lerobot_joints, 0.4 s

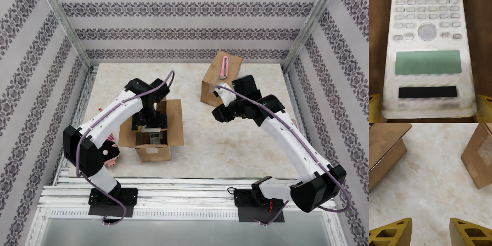R joints 27 73 74 -54 -10 -11, 282 -131 247, 46 42 -78, 66 -75 -1, 34. L joints -33 95 90 -87 -1 -40, 234 143 180, 0 4 -100, 8 -100 -4, 80. Camera -173 -6 934, 50 1 -87, 1 -100 -1
{"right_j1.pos": 27.0, "right_j2.pos": 72.6, "right_j3.pos": 74.3, "right_j4.pos": -53.7, "right_j5.pos": -9.7, "right_j6.pos": -11.5, "right_grip.pos": 37, "left_j1.pos": -32.8, "left_j2.pos": 94.6, "left_j3.pos": 90.2, "left_j4.pos": -86.6, "left_j5.pos": -1.1, "left_j6.pos": -39.6, "left_grip.pos": 86}

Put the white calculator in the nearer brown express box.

{"right_j1.pos": 27.0, "right_j2.pos": 72.6, "right_j3.pos": 74.3, "right_j4.pos": -53.7, "right_j5.pos": -9.7, "right_j6.pos": -11.5, "right_grip.pos": 37, "left_j1.pos": -32.4, "left_j2.pos": 94.0, "left_j3.pos": 88.9, "left_j4.pos": -85.6, "left_j5.pos": 1.0, "left_j6.pos": -38.3, "left_grip.pos": 64}
